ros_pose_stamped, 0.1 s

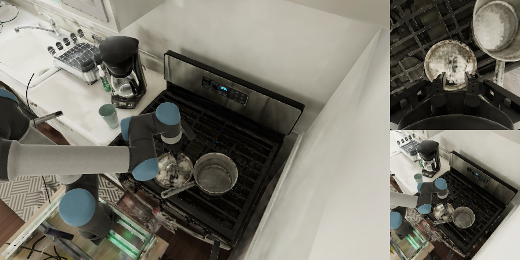R 368 -163 181, 0 -2 -100, -41 -91 2, 38. Camera 16 -482 1036, 49 31 -82, 54 -84 1
pose: {position: {x: 0.3684, y: -0.1626, z: 0.1806}, orientation: {x: 0.978, y: -0.209, z: 0.001, w: 0.010}}
gripper: {position: 0.0383}

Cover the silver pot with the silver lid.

pose: {position: {x: 0.3609, y: -0.1410, z: 0.1746}, orientation: {x: 0.965, y: -0.261, z: -0.001, w: -0.002}}
gripper: {position: 0.0384}
